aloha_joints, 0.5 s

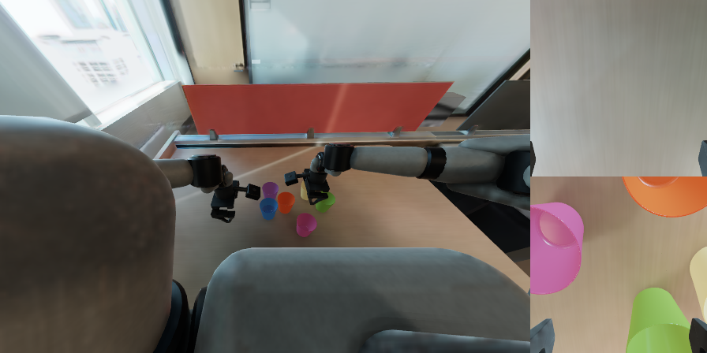R joints -56 50 -73 -125 -6 64 -63, 410 -115 165, -2 1 -100, 100 0 -2, 74. L joints -54 73 -75 -141 -6 58 -58, 342 184 176, -3 0 -100, -100 -1 3, 89. Torso joints 640. Base. Camera 64 60 628, 69 0 -72, 0 -100 0
[-0.944, 1.279, -1.306, -2.459, -0.101, 1.006, -1.018, 0.99, -0.984, 0.870, -1.269, -2.175, -0.111, 1.115, -1.092, 0.82, 0.640, 0.000, 0.000, 0.000]

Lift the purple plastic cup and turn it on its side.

[-0.944, 1.279, -1.306, -2.459, -0.101, 1.006, -1.018, 0.99, -0.985, 0.582, -1.238, -1.885, -0.165, 1.118, -1.170, 0.59, 0.640, 0.000, 0.000, 0.000]
